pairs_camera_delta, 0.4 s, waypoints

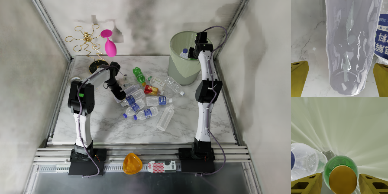R 337 -284 1086, 13 -11 99, 98 16 -11, 41. L -177 -19 1065, 18 51 84, 59 63 -51, 80. Camera 965, 1 -50 -87

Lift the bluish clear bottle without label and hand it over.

R: position x=-29 y=-14 z=-84 rotation rx=+1.1 ry=+0.0 rz=-0.1 grip=+1 | L: position x=+4 y=+10 z=+19 rotation rx=+1.0 ry=+0.0 rz=+0.0 grip=+1
